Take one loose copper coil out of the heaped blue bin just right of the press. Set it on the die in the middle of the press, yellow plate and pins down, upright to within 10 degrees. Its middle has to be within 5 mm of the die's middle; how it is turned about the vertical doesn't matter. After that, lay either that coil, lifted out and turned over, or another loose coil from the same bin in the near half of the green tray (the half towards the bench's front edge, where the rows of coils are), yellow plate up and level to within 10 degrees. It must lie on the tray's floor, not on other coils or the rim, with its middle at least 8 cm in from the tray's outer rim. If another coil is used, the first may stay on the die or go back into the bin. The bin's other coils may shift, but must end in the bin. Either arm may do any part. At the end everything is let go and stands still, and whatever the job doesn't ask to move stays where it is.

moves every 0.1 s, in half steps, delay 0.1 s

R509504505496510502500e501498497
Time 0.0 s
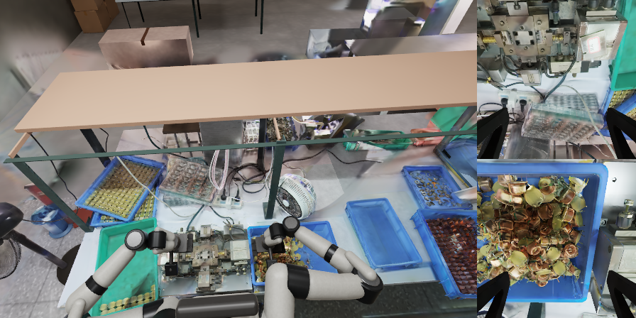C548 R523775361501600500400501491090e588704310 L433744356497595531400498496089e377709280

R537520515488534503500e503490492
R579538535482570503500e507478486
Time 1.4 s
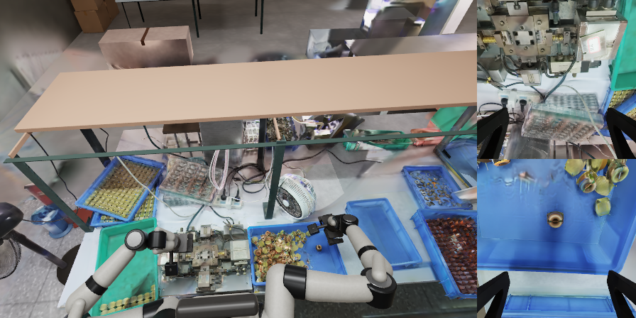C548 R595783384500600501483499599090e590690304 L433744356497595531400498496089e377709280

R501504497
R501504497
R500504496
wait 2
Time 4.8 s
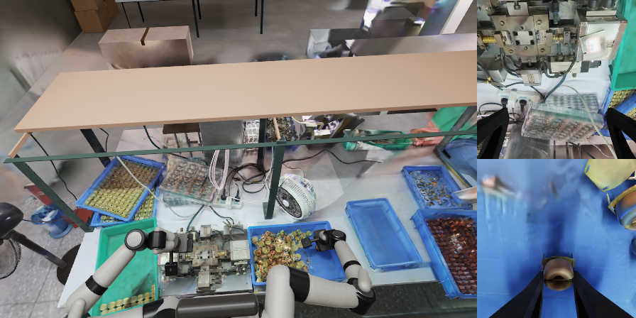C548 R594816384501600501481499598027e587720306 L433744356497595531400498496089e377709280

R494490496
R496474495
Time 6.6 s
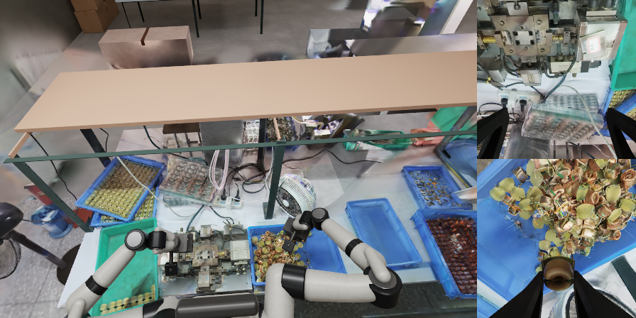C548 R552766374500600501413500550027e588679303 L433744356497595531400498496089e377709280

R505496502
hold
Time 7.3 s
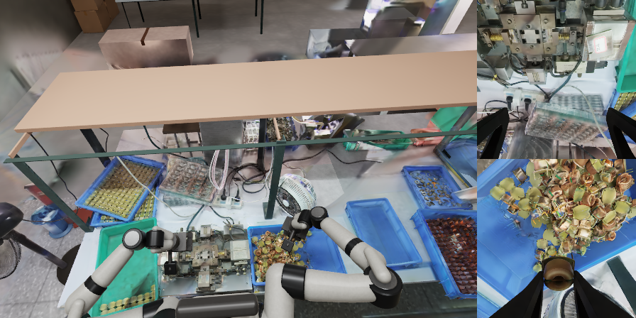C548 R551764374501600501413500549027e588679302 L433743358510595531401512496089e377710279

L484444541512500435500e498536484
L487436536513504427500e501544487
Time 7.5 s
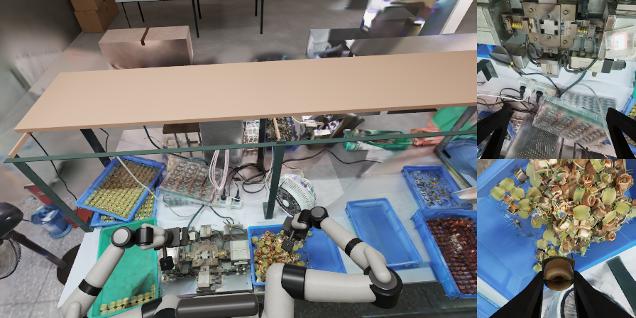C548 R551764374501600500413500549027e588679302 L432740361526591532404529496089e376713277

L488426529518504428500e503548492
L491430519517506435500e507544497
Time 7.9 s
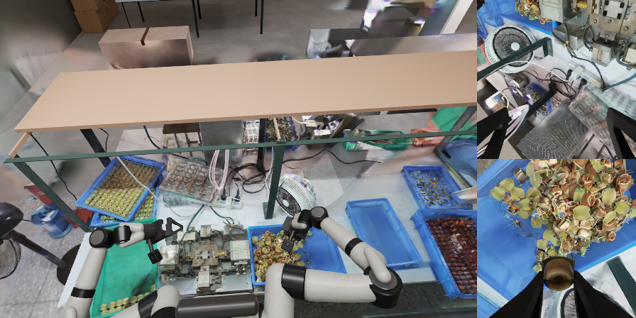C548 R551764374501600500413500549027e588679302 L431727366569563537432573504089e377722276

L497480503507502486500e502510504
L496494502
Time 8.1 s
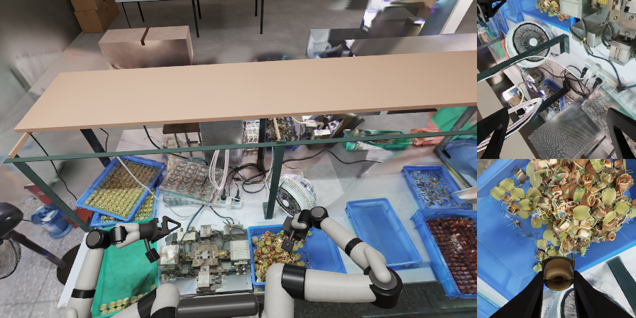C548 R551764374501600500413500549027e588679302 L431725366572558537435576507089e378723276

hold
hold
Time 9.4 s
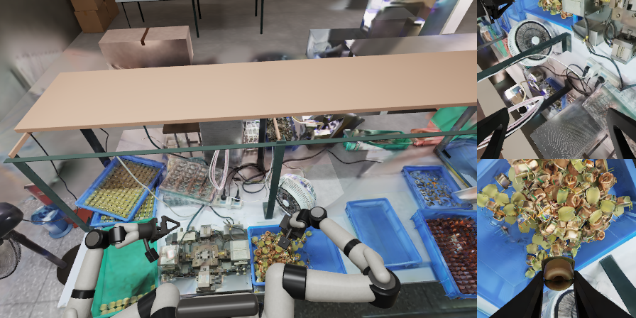C548 R545766379490599503417490556027e589685304 L431725366573557538436577507089e378723276

R413516546501520528490e494558533
R396514547501518528490e485558543
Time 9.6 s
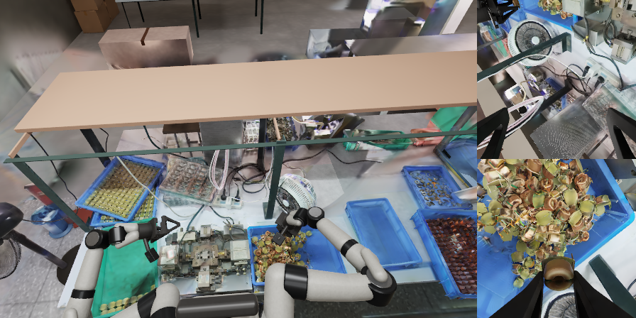C548 R538769382481598503423483562027e588691307 L431725366573557538436577507089e378723276

R376510546500514526490e477560555
R359510541497510525490e466556564
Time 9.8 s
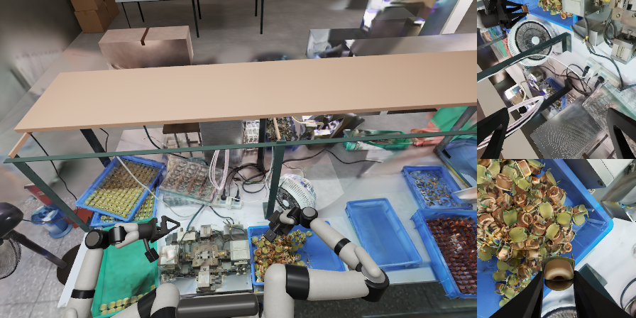C548 R529770385474597503427479565027e587695311 L431725366573557538436577507089e378723276

R345514527493506520490e452550574
R333512514492500516490e440542581
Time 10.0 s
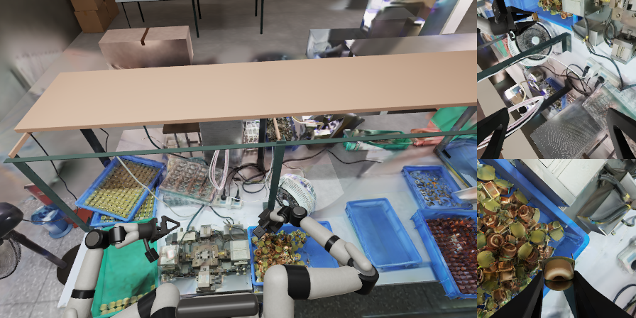C548 R512774388466594500432476569027e582702319 L431725366573557538436577507089e378723276

R327508500491494510490e428530583
R330508486493490503490e418516584
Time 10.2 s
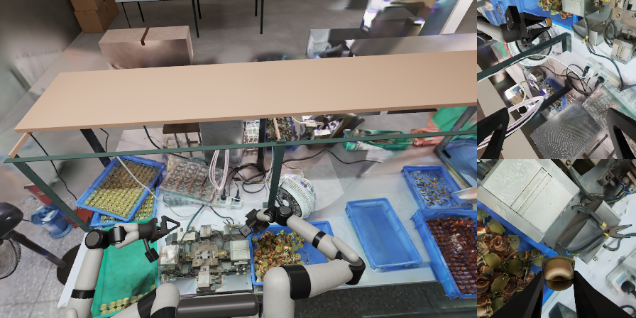C548 R500775388463593496432476570027e577705325 L431725366573557538436577507089e378723276

R337512472496488495490e409504578
R352514461500486489490e402494573
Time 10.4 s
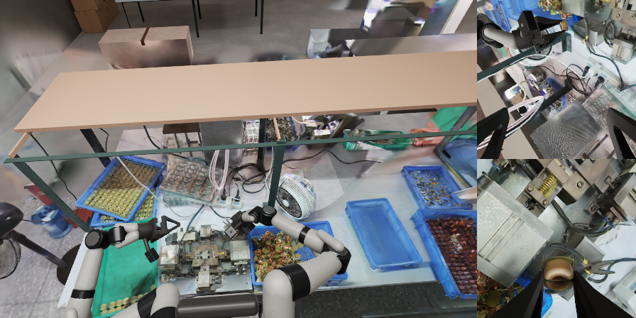C548 R481778384465593491429480567027e567706335 L431725366573557538436577507089e378723276

R371516455502484484490e398484563
R393518455506482478490e399476554
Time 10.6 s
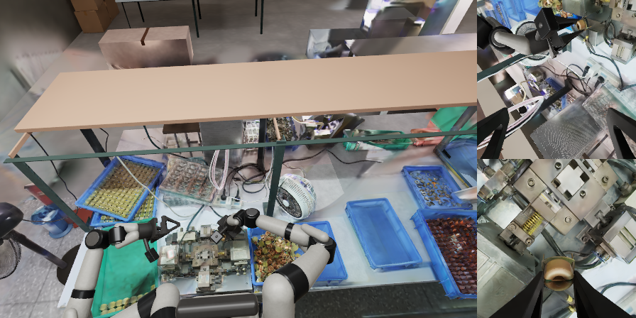C548 R471780380470595489425484564027e560705340 L431725366573557538436577507089e378723276

R416520459512484476490e399472544
R433520463514484475490e407470532
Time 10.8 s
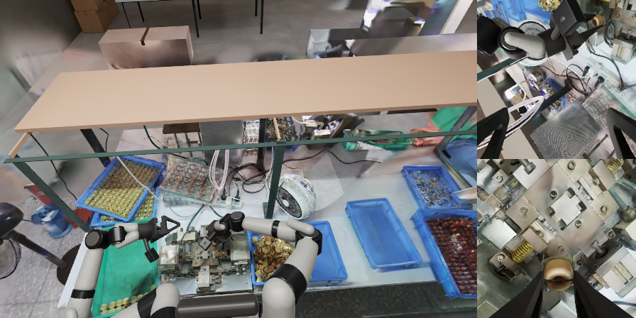C548 R460784374481598489419491558027e548703345 L431725366573557538436577507089e378723276

R452520472514486477490e414470522
R467516483516488481490e426472515
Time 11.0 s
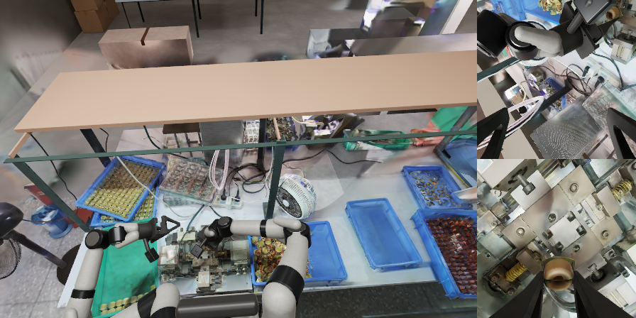C548 R456786371488599491416494555027e541700348 L431725366573557538436577507089e378723276

R478512488515490483490e441476509
R483506496514494488490e457484505
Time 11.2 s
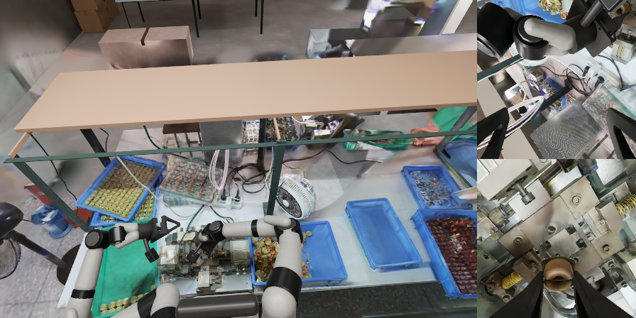C548 R453788369495600495414498550027e534698349 L431725366573557538436577507089e378723276

R489502500510496492490e473490502
R497502503e489496500
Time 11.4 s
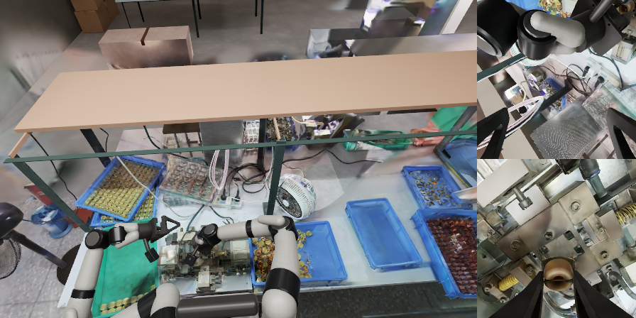C548 R452788368499600499413500549027e530697349 L431725366573557538436577507089e378723276

R503500507
R505500507
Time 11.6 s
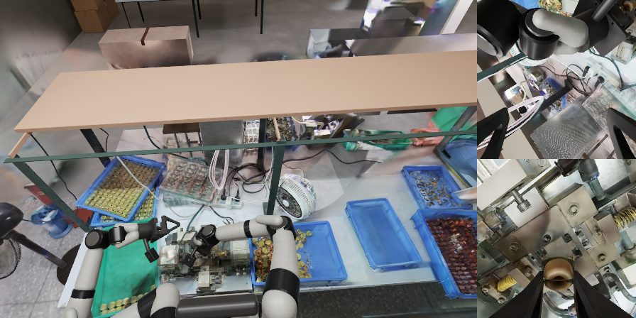C548 R451788368500600499412500548027e529696349 L431725366573557538436577507089e378723276

R505500507
R505502507
R504502505
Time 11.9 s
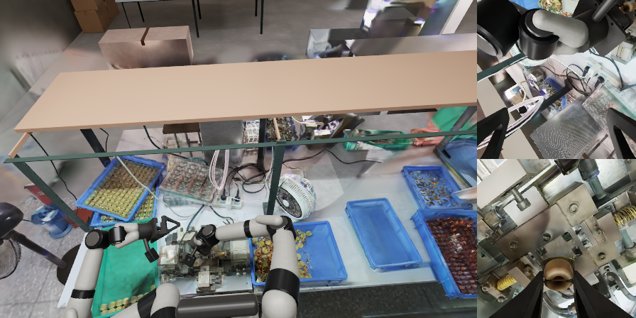C548 R451788368500600500412500548027e529696349 L431725366573557538436577507089e378723276

hold
hold
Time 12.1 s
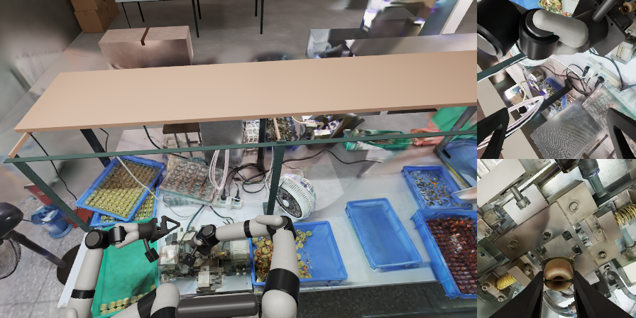C548 R451788368500600500412500548027e529696349 L431725366573557538436577507089e378723276

hold
R500504500
R500508500
R500510500
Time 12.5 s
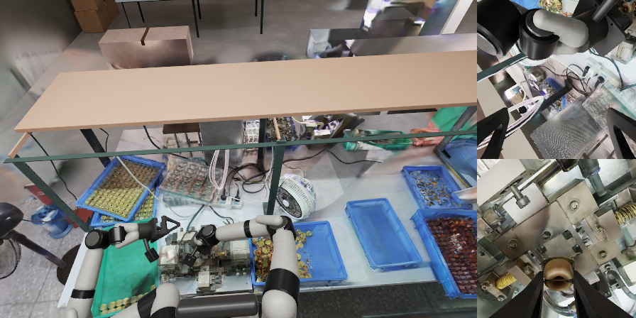C548 R452788368500600501412500548027e529696349 L431725366573557538436577507089e378723276

R497512499
R494512496
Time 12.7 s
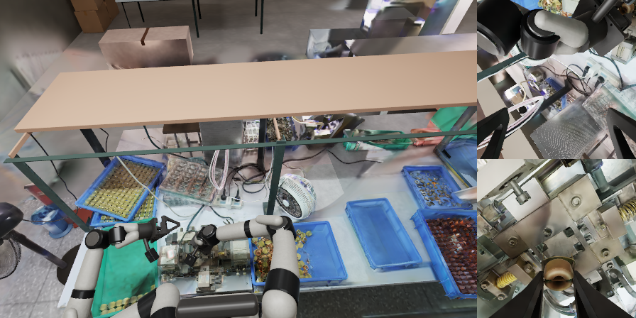C548 R452789369501600501413500549027e529697349 L431725366573557538436577507089e378723276

R493512494
R494512496
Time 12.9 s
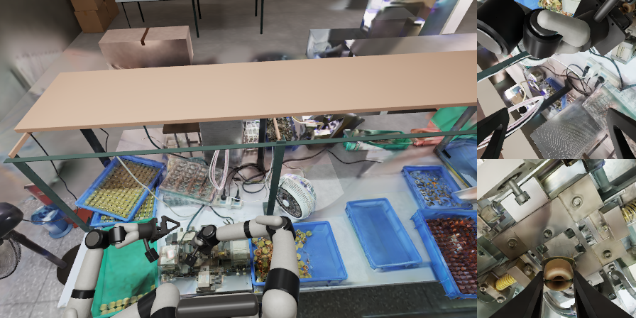C548 R452790369501600501413501549027e529697350 L431725366573557538436577507089e378723276

R495512498
R494510496
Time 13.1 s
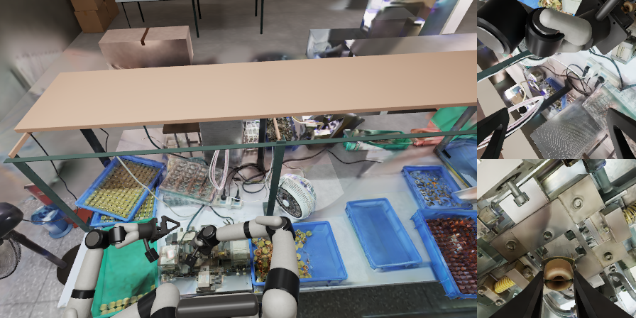C548 R452791369501600501413501549027e529698350 L431725366573557538436577507089e378723276

R491506495
R493504494
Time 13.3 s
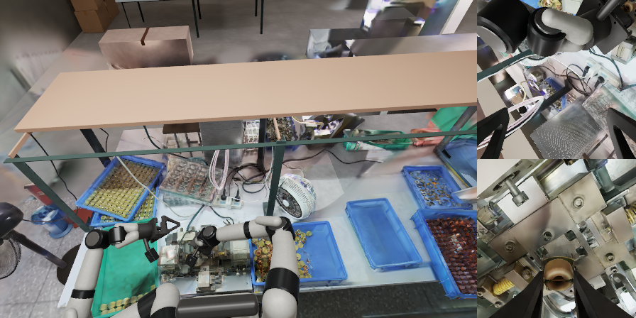C548 R452792369501600501413501549027e529698350 L431725366573557538436577507089e378723276

R494502496
R494502496
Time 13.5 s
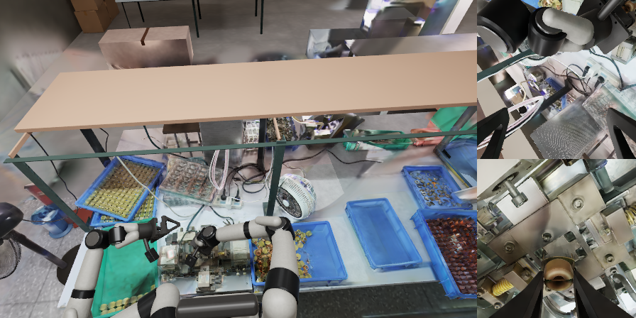C548 R452792369501600501413500549027e529698350 L431725366573557538436577507089e378723276

R494502496
R494502496
hold
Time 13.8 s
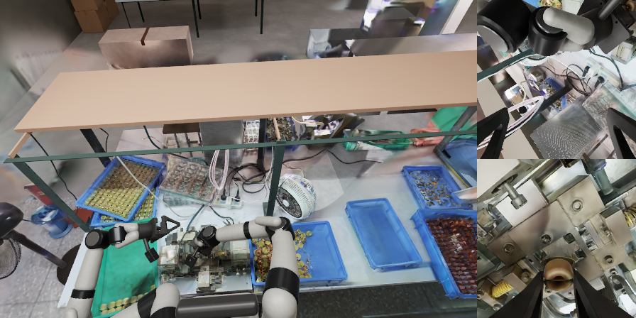C548 R452792369501600501413500549027e528698350 L431725366573557538436577507089e378723276

hold
hold
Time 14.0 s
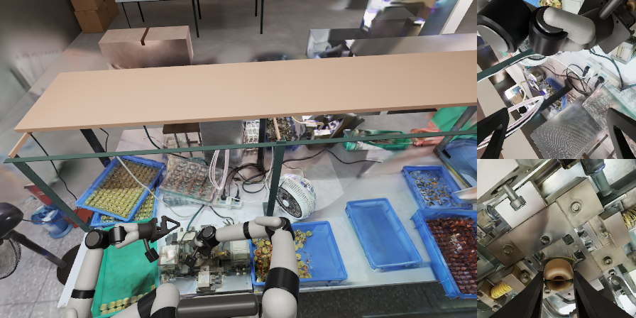C548 R452792369500600501413500549027e528699350 L431725366573557538436577507089e378723276

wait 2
R497500497
R497500499498502501538
R499500498498500501538
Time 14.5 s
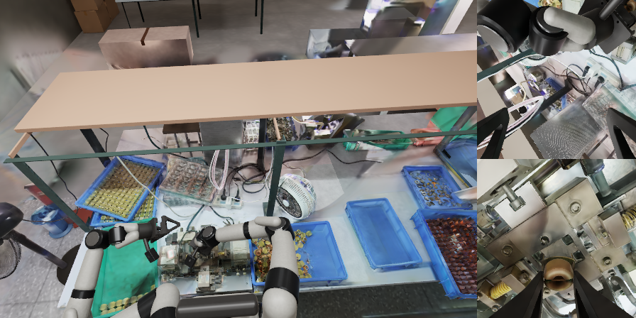C548 R451792368500600500413500548036e528699350 L431725366573557538436577507089e378723276

R502500499500500500528
R502498499500500500508
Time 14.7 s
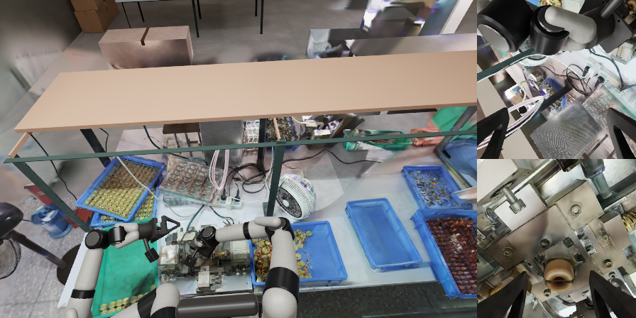C548 R451793368500600500413500549063e528699350 L431725366573557538436577507089e378723276

hold
hold
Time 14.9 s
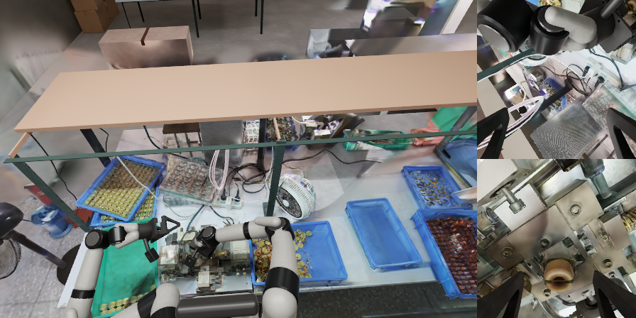C548 R451793368500600500413500549064e528699350 L431725366573557538436577507089e378723276

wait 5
L500500500500500500474
L500500500500500500474
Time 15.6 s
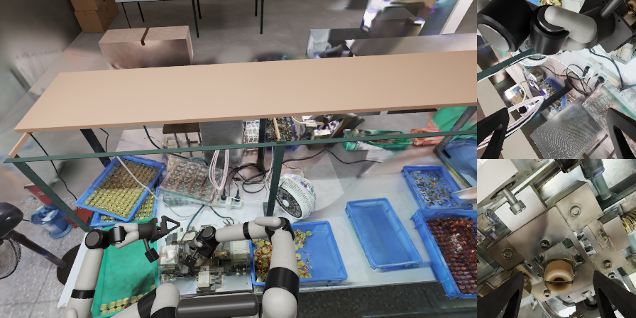C548 R451793368500600500413500548064e528699350 L431725366573557538436577507083e378723276

L500500500500500500486
hold
